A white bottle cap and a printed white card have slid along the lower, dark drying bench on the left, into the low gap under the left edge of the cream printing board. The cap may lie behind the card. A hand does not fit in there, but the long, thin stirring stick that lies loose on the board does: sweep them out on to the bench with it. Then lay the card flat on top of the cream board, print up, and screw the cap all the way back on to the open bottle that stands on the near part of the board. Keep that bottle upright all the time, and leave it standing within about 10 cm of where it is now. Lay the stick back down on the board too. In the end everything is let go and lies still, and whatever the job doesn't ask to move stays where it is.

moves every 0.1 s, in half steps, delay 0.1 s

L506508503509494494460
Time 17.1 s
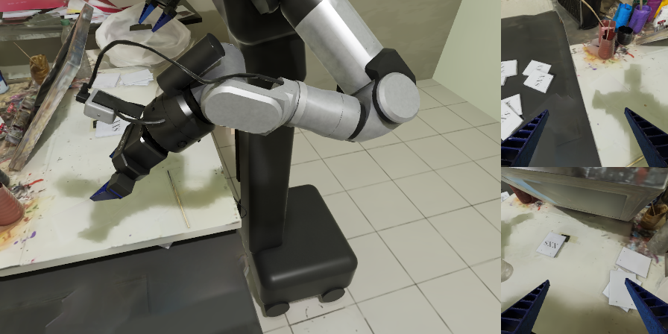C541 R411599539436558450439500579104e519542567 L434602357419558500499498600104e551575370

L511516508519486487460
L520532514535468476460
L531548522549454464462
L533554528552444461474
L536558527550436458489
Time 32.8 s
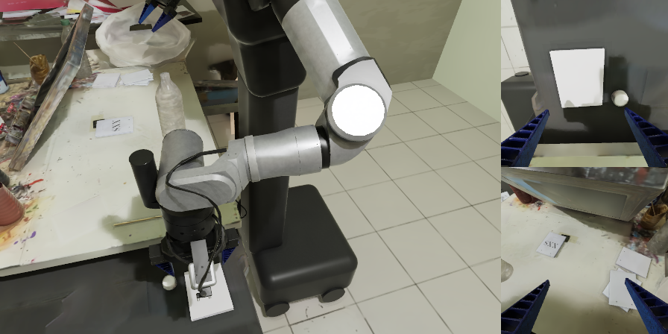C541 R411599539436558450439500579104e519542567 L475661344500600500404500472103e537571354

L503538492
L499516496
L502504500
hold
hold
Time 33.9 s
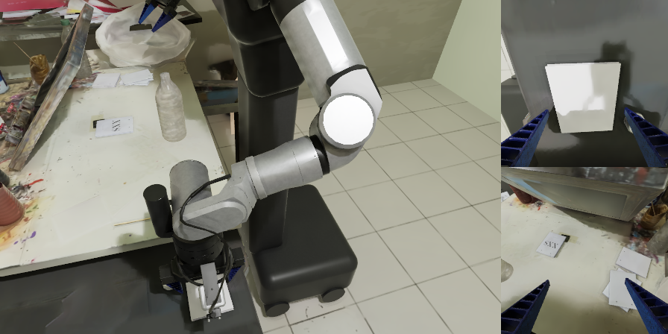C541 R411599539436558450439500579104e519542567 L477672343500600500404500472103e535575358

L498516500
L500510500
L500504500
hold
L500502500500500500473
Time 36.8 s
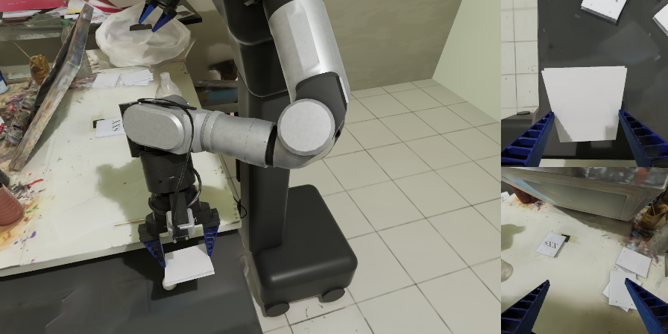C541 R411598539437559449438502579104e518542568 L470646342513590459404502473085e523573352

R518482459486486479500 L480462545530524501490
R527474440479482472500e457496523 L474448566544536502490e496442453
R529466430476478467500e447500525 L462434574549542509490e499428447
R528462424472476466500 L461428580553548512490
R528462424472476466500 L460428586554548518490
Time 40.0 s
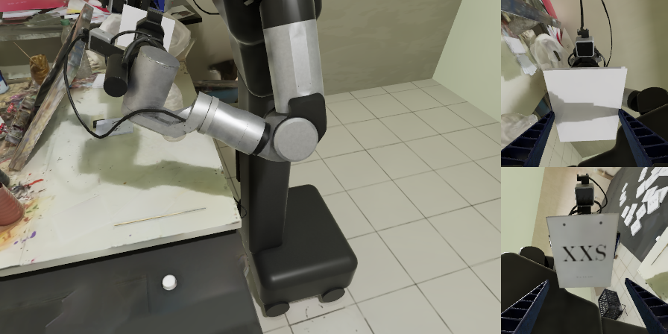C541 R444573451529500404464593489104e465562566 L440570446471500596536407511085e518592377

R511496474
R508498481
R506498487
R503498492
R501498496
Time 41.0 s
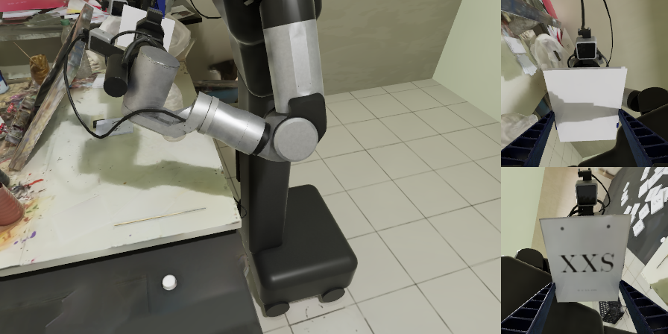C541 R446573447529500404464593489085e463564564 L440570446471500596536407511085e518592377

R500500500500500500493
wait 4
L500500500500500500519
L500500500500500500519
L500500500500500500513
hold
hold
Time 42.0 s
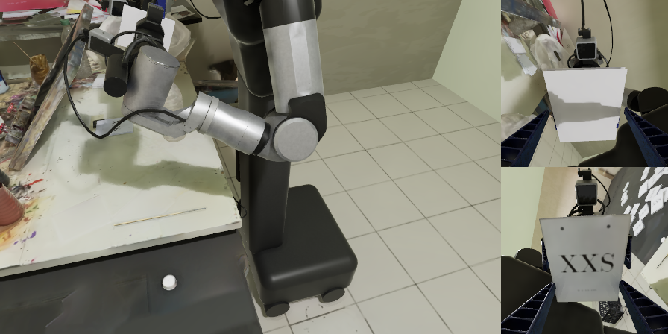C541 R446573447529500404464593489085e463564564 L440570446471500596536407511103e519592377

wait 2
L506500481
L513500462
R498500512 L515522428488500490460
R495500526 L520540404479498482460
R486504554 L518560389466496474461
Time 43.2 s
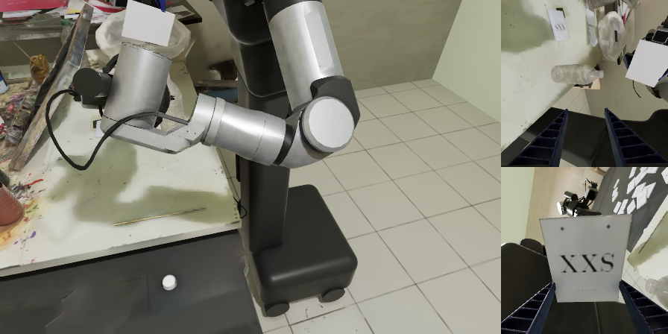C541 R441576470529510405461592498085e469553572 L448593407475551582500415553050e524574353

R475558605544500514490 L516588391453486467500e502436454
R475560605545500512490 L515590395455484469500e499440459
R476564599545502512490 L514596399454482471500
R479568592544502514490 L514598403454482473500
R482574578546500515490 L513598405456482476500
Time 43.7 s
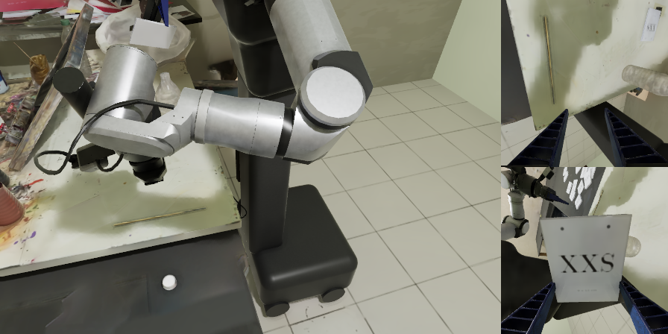C541 R435595499524554419450578537085e469533577 L452620376486589544467454582050e523562344

R484580566546500515490 L511598404456480476500
R489588549547500513490 L513598409455480480500
R493594537547500513490 L510598412457480482500
R495598526546496515490 L510596435468484486500
R497602518547496513490 L507592450477490492500
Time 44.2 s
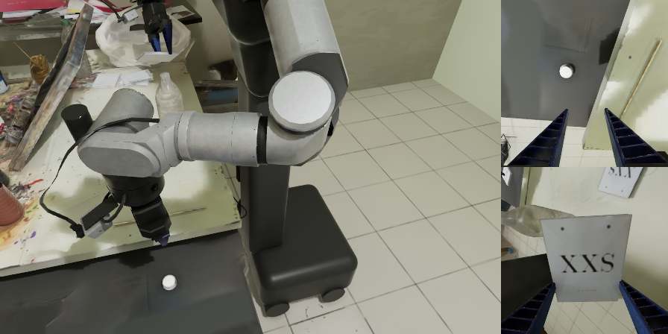C541 R430620512514586451442547567085e465528575 L454647352498600505447494585050e517564345

R497600514547496513490 L507588471489494496500
R496600509544496514490 L506584487
R495594507542496514490 L504562491
R497590508541498511490 L503540492
R497564504527498509490 L499518496
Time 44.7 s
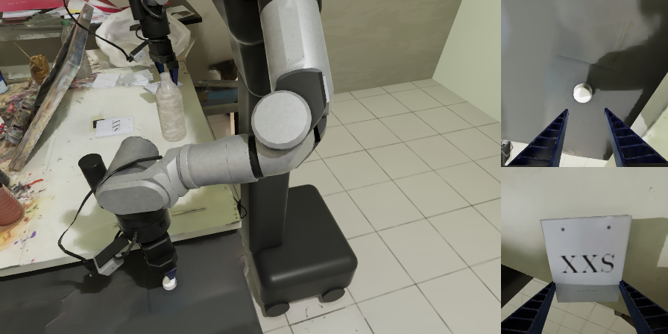C541 R428646518502600493438507578085e457545570 L455665348499600500445499583050e514571349

R500540502515500505490 L500506498
R497518504510500502490
R500506500
R496500501
hold
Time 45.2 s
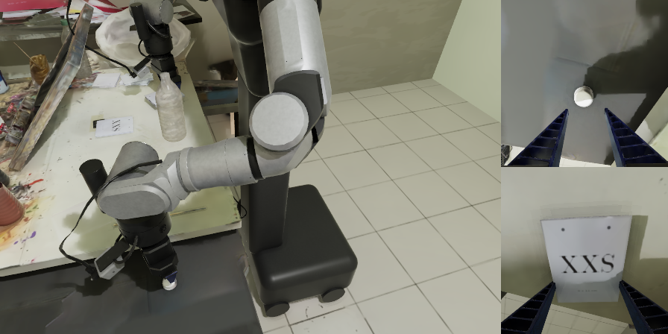C541 R429651518501600500437500578085e456555566 L455666348500600500445500583050e513572350

hold
R498506502 L502510498
R498512502 L505520497
R500520500 L507526497
R500526500 L507530497
R502522500 L502528498
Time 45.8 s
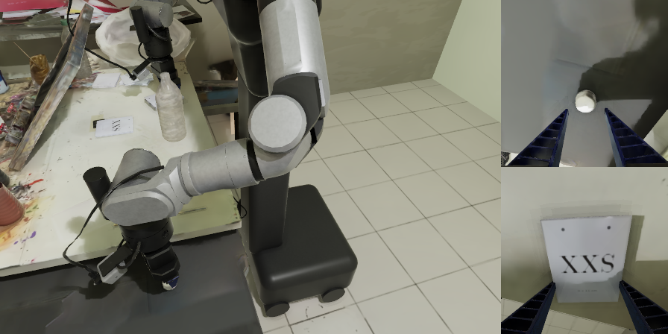C541 R428655518500600500437500578085e456557565 L456671347499600500445499583050e513573351

R504516501 L502524500
R502508500 L500516500
R502504500 L502510500
L500504498
hold
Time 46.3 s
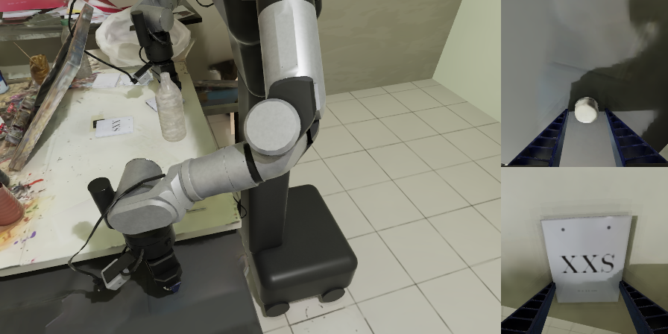C541 R428656518500600501437500578085e456559564 L456675347500600500445500583050e512575352

R502502500500500500520 L500500500498500500468
R502502500500500500520 L500500500498500500468
R504502501498500500514 L500500502500500498481
R500500500 L500500500500500500488
R500500500 L500500500500500500488
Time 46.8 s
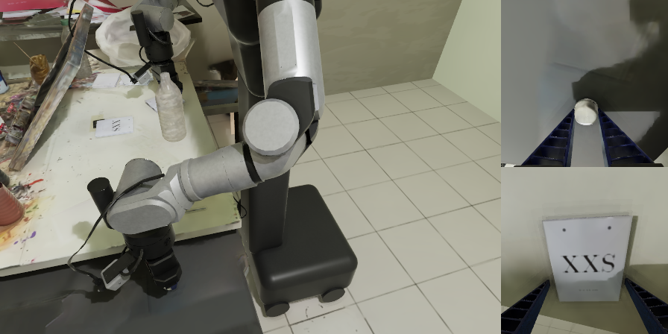C541 R428656518500600500437500578103e457558565 L456675347500600500445500583031e511575353

L502500498500500498488
hold
hold
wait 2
R500490500 L500488500
R500478500 L500476500
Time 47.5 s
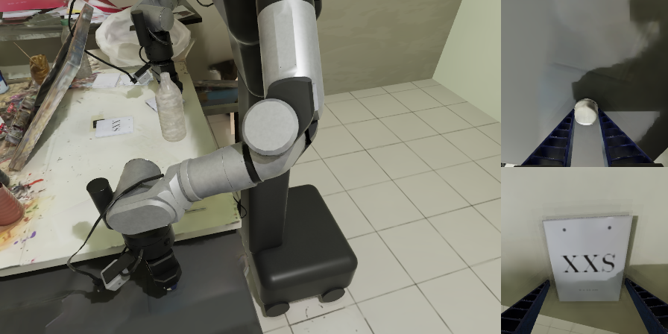C541 R428656518500600500437500578104e457557566 L456674347501600500445500584031e512574352

R503460494495498503500 L498450498
R506448491491496504500 L500430498
R518448481476488510500 L496414497
R524454470465482516500 L498406498
R534458472464482518500 L497426495
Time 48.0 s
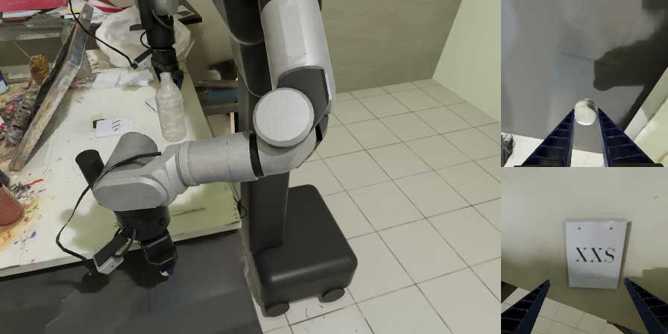C541 R430644514493598483431507572104e461544572 L456656347501600500445500583031e515569347

R534458470462482519500 L497450495
R536460470462482519500 L500476498
R536462470464484520500 L498492498
R538468468464486520500
R538472468464486520500
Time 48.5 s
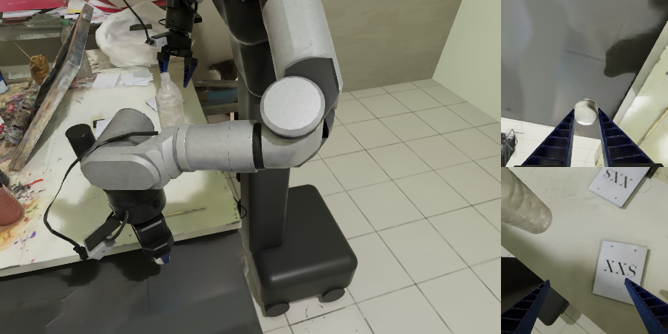C541 R437634504479582447418514556104e471524577 L456650347500600500445500584031e516565345

R534476472463488522500
R530480471463492524500
R532484469465494524500
R530484467465492524500
R526484466463494526500
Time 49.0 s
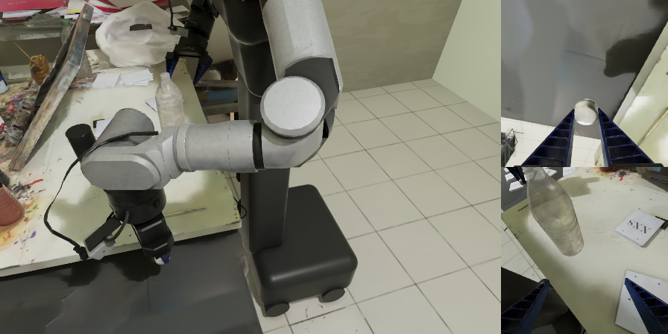C541 R444627495469553421410510542104e482529578 L456649347500600500445500583031e516565345

R526486468463494526500
R526486468465496526500
R524486468467496526500
R518490477474498518500
R509496485484500511500
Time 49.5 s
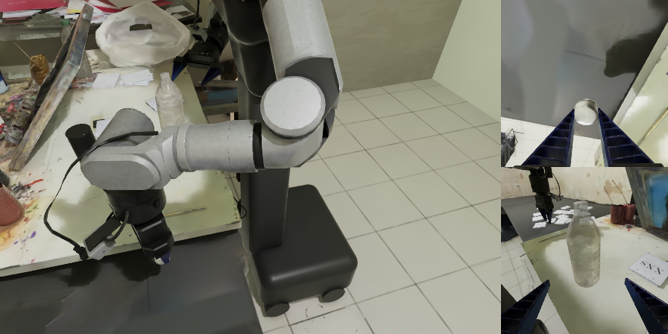C541 R451623487464518408407502537104e491544576 L456649347500600500445500583031e516565345

R503498492493500507500
hold
hold
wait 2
R494500489498500502500 L497490514500494502490
R490504478496500501500 L495478528500488502490
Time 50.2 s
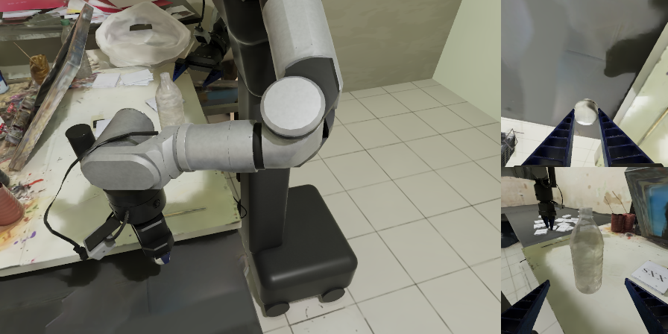C541 R451623486464514408407500537104e492550574 L456649348500600500444500583031e516565345

R480512454491500502500 L487456559500478500490
R471516436489500504500 L482438586500470500490
R468514431489500504500 L473426603501468504490
R469514433491500502500 L473422603499466504490e453498500
R475510438 L473422605500466502490e437494499
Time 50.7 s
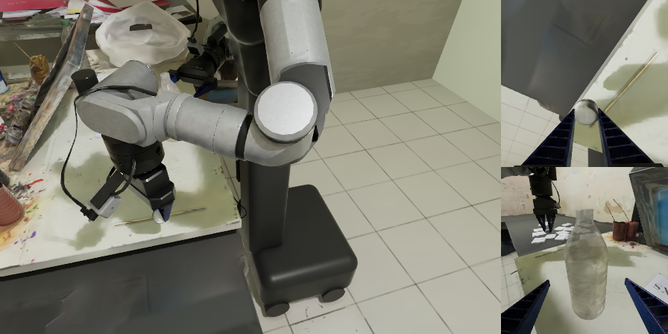C541 R444626470463505407407500537104e491563568 L452633369500600500420501560031e509566346

R477506445 L477424602500468502490
R481502450 L476424607502468502490
R482498452 L476422607502466502490e398446494
R488498465 L476422599498468502490e388430500
R492496476 L476424597498468502490
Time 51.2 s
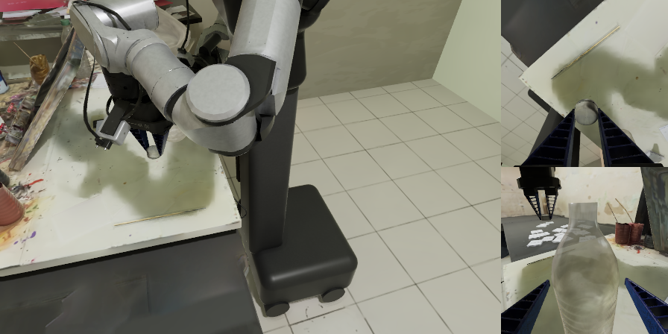C541 R439628458463505407407500537104e488570563 L447613396501600500404501528031e487559348

R496498489498500500477 L477432602500470502490
R499498496498500502477 L481440604500472502490e395446550
R500500500500500500460 L485454603500474502490e405452562
R500500500500500500460 L488466601500476502490
R500500500500500500460 L495484605500478500490
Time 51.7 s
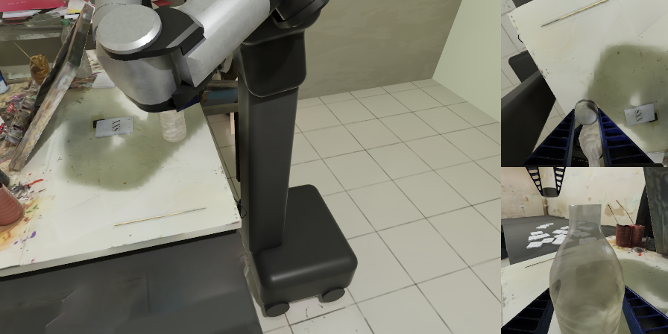C541 R439627457463504407407500537074e488572562 L443599423500600500400500498031e462548362

R500500500500500500460 L497496605500482500490
R500500500500500500460 L497502603498482500490e444468583
L499506604498482500490e450460584
L497508595498486502490
L498508589500488500490
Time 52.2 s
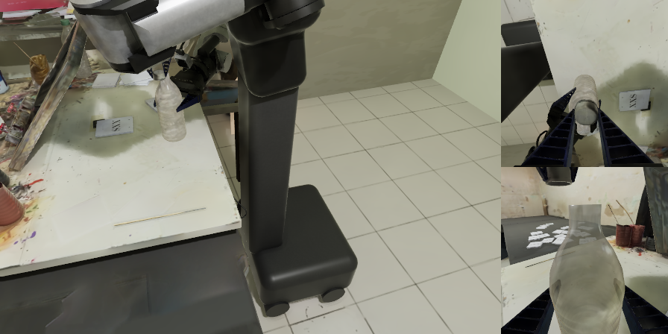C541 R439627457463504407407500537074e488572562 L443599450500600500402500480031e448543383

L495508570500492500490
L492508553e484462544
L492506533e487450524
L491502517
L497502506
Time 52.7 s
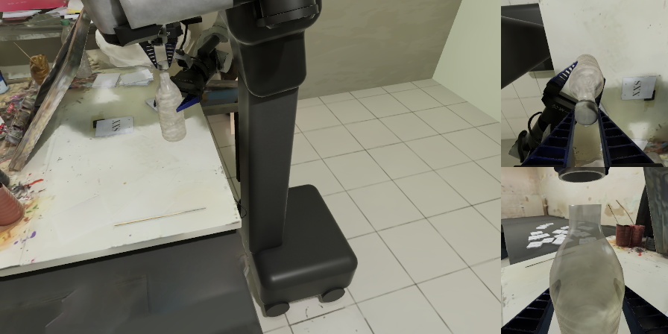C541 R439627457463504407407500537074e488572562 L441600462500600500403500476031e444538395

L501502504
hold
Le498490500
L502506502
L500512498e498490498
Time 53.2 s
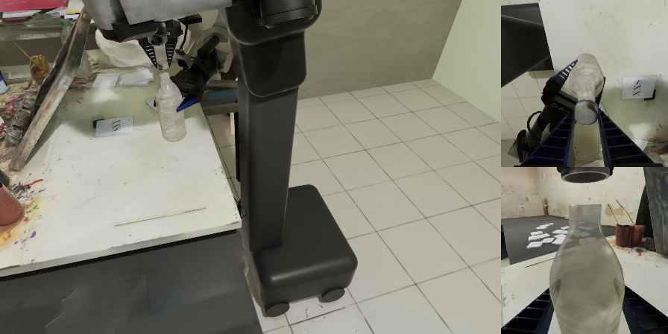C541 R439627457463504407407500537074e488572562 L441601462500600500403500477031e444537395

L502516500
L502516500
L502516500
L504516503e498480500
L504512503e498474500
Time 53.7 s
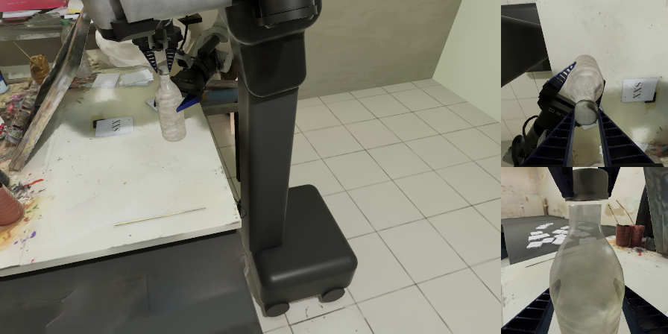C541 R439627457463504407407500537074e488572562 L441604462500600500403500476031e444536395

L502510502
L502510502
L502510500
L504510501
L504508501
L504508501
L504510501
L504510501
L504508501
L504508501
L504508501
L504508501
L504508501
L504508501
L502508500500536498490
L502508500500572498490
